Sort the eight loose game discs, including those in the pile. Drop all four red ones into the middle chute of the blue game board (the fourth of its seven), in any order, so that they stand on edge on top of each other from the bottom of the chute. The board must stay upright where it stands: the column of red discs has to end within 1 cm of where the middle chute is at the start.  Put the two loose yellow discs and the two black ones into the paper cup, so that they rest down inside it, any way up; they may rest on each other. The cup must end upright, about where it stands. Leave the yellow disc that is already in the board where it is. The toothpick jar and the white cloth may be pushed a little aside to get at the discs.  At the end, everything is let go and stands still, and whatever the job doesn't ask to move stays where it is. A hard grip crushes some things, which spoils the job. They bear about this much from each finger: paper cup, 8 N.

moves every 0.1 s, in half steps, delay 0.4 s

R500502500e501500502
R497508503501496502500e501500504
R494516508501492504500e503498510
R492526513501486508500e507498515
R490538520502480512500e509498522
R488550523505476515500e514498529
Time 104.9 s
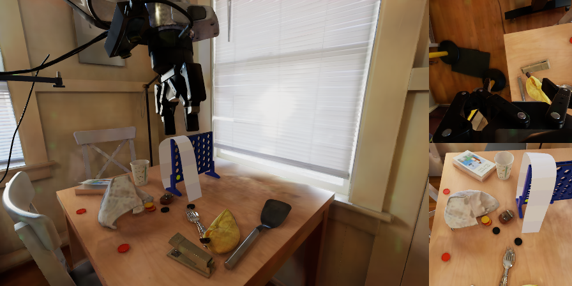C513 R488520342510598480444522580088e376435300

R487560525506472517500e517498532
R485570526509468520500e520498536
R481578527509464522500e525498538
R478584528512462523500e528498539
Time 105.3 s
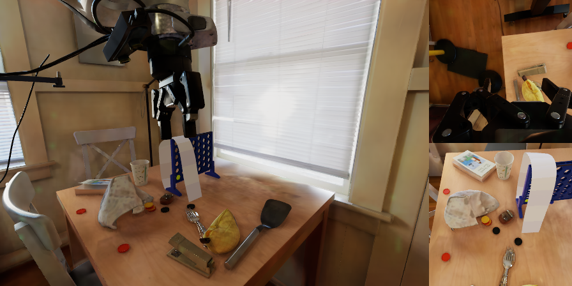C513 R486522343508598480439520577088e377435300

R474590530514460525500e532500540
R470596531517458526500e536500539
R468600531521456525500e541502535
R464602531523456526500e545504534
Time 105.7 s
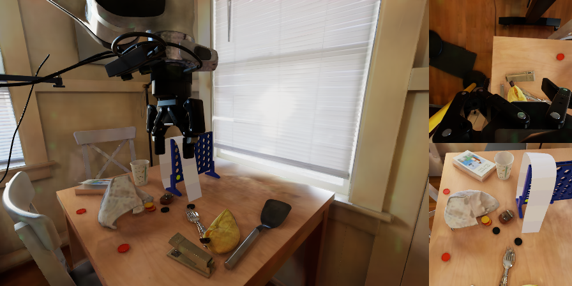C513 R483533348499599484425510565088e380434306

R459604530527456525500e548504531
R457602529531456524500e550506526
R455602529535456522500e553508521
R453598530536458520500e556508516
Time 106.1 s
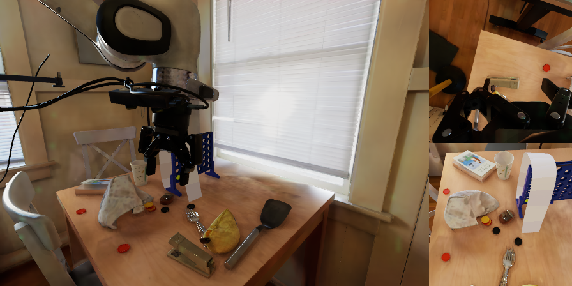C513 R477548352488599491413494548088e385434311

R451594531540458519500e558510511
R449588531543460515500e559510506
R450582533544462513500e557512500
R450576533547466508500e557512494
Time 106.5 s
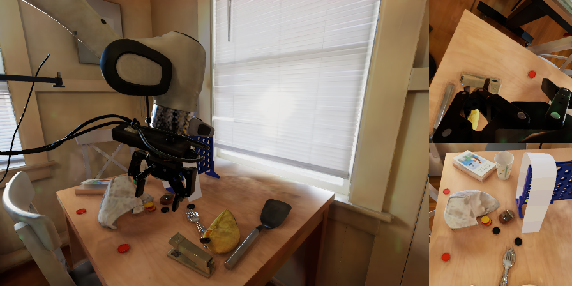C513 R469563356476597501406476526088e392435315

R452568533546468506500e555512488
R452560533547470502500e553514481
R456550531547474497500e550514473
R460542532547476495500e548514467
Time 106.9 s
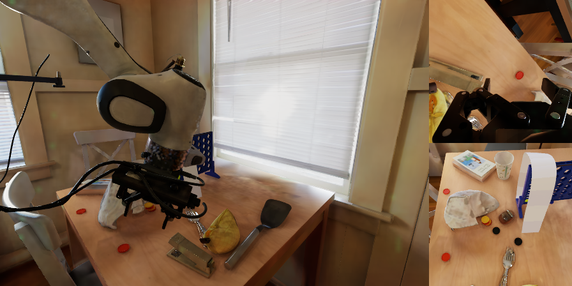C513 R460576361465592515407464500088e401437315

R462534531546478493500e545514464
R466528532543480490500e543514463
R469522533542482488500e539514460
R472516530540484487500e535514459
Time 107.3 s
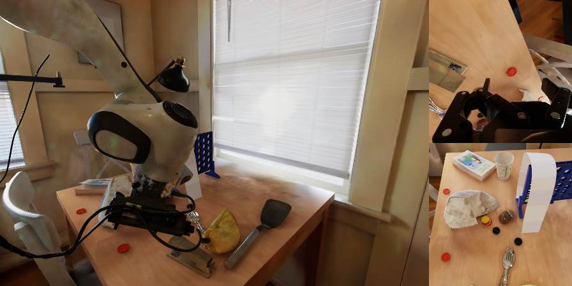C513 R452585366459586529409465478088e408438314

R476512529537486486500e531514458
R479508526535488484500e528512457
R483504525530490484500e524512458
R486502521529492484500e521512460
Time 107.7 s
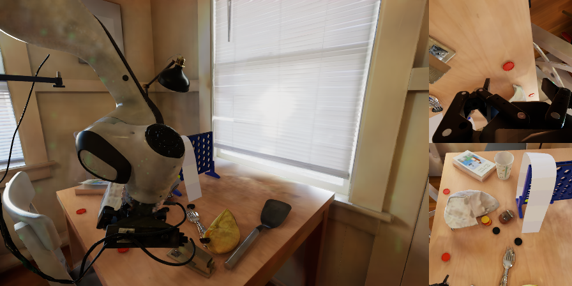C513 R446589370458580543411474463088e413440309

R489498518525494486500e517510463
R492498515523494486500e514510466
R494498513517496488500e512508471
R497498509513496489500e509506476
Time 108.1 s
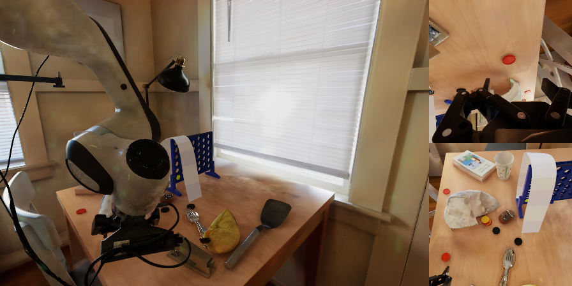C513 R442590374460575553412486454088e417442304

R498498507510498492500e506506481
R500498506507500496500e504504486
R503498503505500496500
R503500503
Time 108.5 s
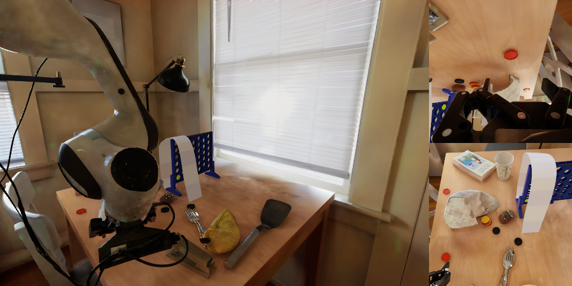C513 R441590376462572558413495450088e418442301

R504500501
R504500501
hold
hold
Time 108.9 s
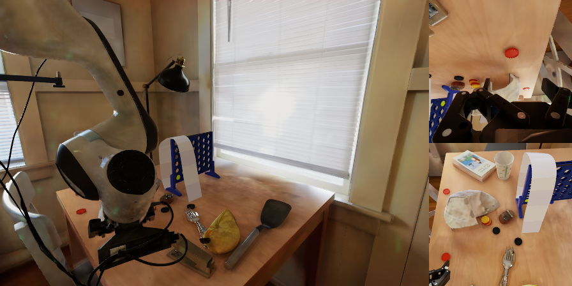C513 R440590376463571560414498449088e419443299

hold
hold
hold
hold
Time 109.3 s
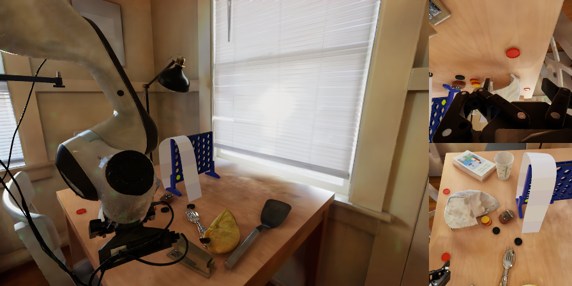C513 R440590377464571560414499449088e419443299

hold
R498524501500500500465
R496546501500500500465
R492544502500500500468
R489550510503498503478
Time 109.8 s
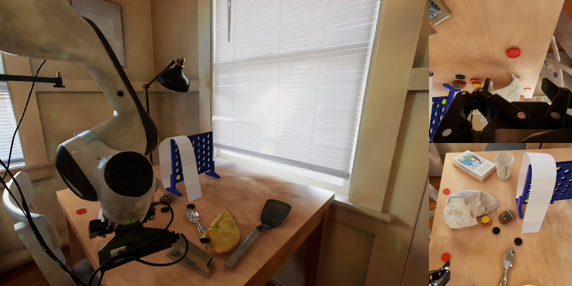C513 R441590377464571561414500449088e419443298

R490548514503498503488e580564455
R492548515e579566458
R495544518
R499532517
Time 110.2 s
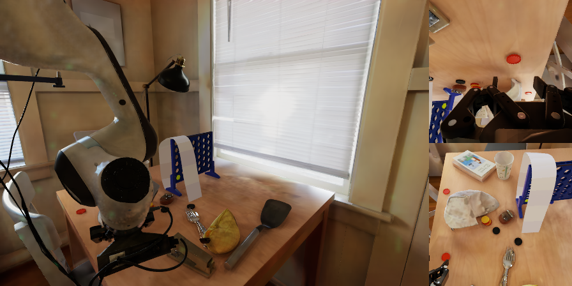C513 R440594376466572561413501450060e424447296

R503528516
R504524513
R506526511e536540482
R504526511e536542482
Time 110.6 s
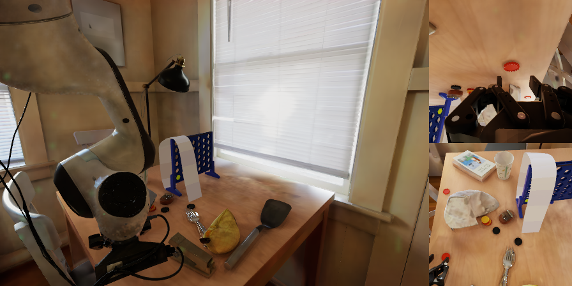C513 R438599377465572561413501450052e432453291

R504526511
R504522511
R505520509
R506516506
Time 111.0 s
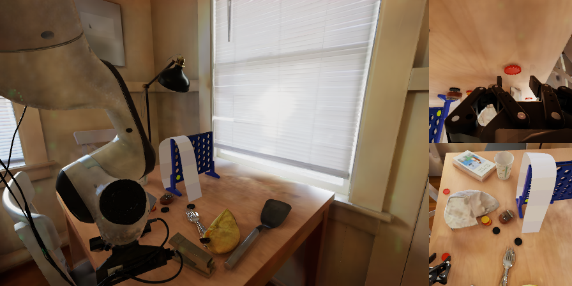C513 R438603379465571561413501450052e437458288

R506514504e516518497
R507512502e513514500
R507510502
R506510500
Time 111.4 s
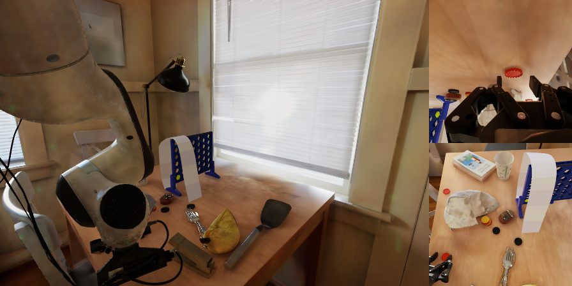C513 R437604380465570562413501450052e440462285

R506508500
R506508500
R503506501
R501504502
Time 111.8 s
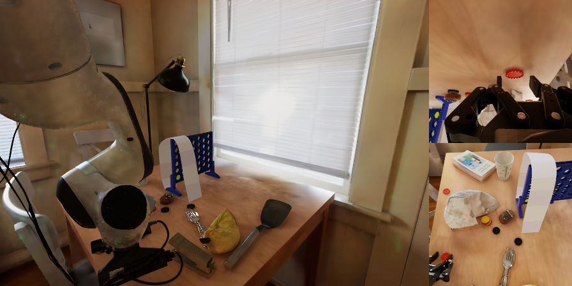C513 R437605380465570562414501450052e441463285

hold
hold
hold
hold
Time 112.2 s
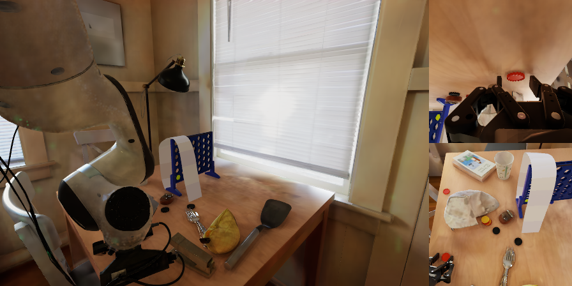C513 R438606380465571561413500450052e442464285

hold
R499498498500500500460
R499498498500500500460
R499498498500500500460
R499498498500500500462
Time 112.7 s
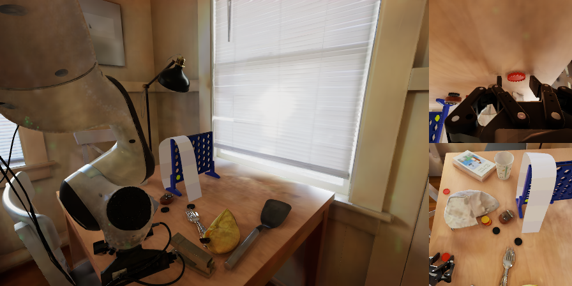C513 R438606380464571561414500450052e442464285

R499498498500500500470
R499498498500500500470
R499498498500500500470
hold
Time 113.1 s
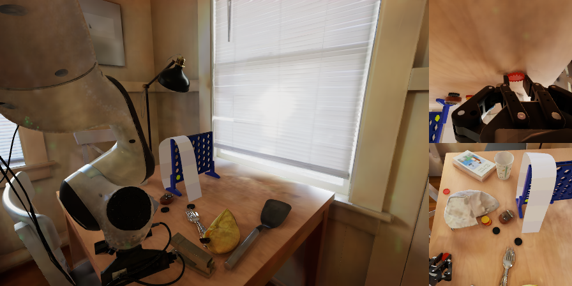C513 R438606380464571561414500450031e442464285

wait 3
R502470508496504506490
R507444515492510509490
R514426531487518517490
R522418541480526523490
R524426547473530528490
R527434552472534530490
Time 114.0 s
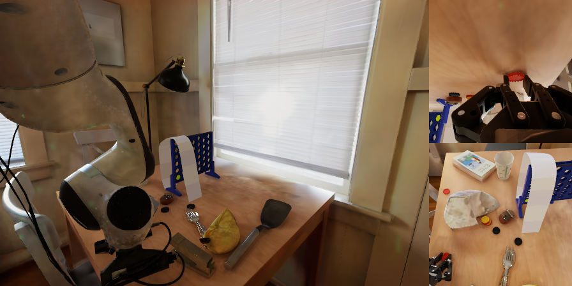C513 R438605381464570561413499451031e441463286

R529442558470534531490
R531446563472536530490
R533446569474536530490
R534446571474538530490
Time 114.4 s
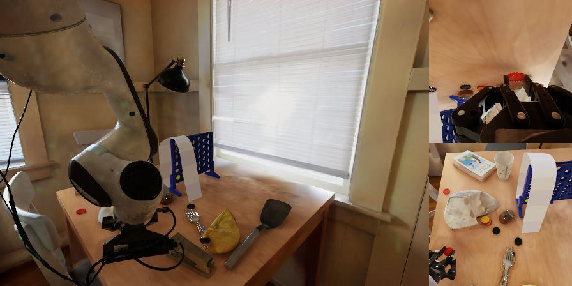C513 R440596386463570561409486461031e435455290

R536446572474540531490
R539444574476540531490
R540442577476540531490
R540442577476538531490
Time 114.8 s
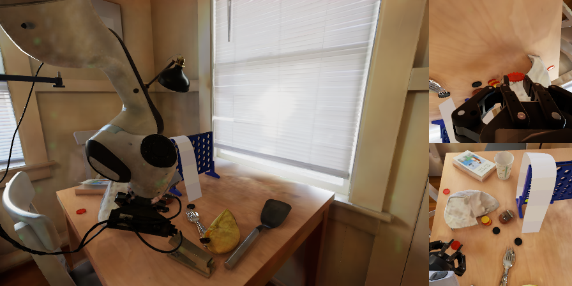C513 R444588395462572558408467480031e428448301

R539442580476538531490
R539442580476538531490
R539442580476538531490
R539442580477538533490
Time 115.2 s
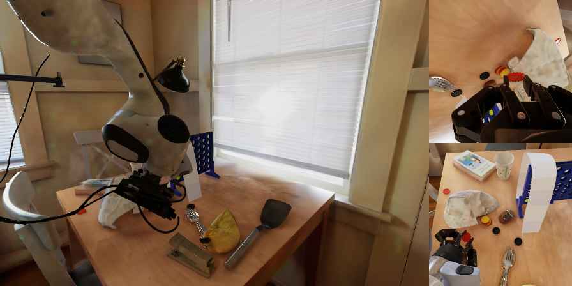C513 R450580406462573556414450506031e424446309

R539444580477538533490
R537446581477538533490
R537448582477538533490
R536452585478538535490
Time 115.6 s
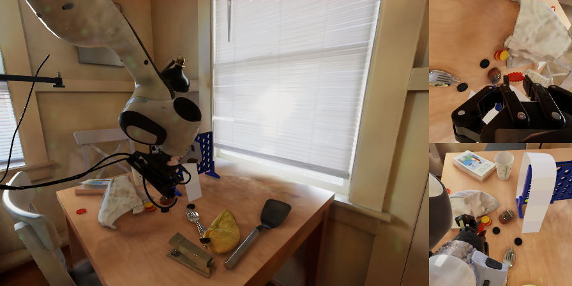C513 R455571417461574555426440529031e423445314

R535454588478538535490
R535458588478538537490
R535462589478538537490
R536464591480538536490
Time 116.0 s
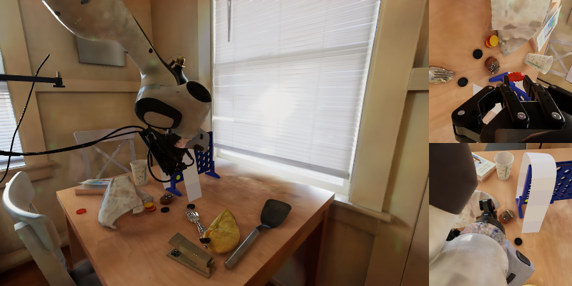C513 R461563427461575553443435550031e423446318

R537464593480540536490
R537464595479540538490
R535466596479538538490
R536468598478538537490
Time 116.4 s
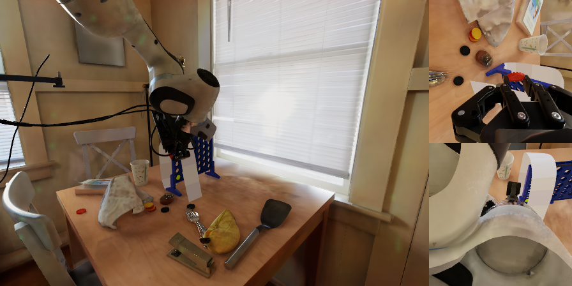C513 R465555438461576552464435567031e426448323

R537472600478538537490
R535474600478538537490
R532478599478538537490
R532480599476538537490
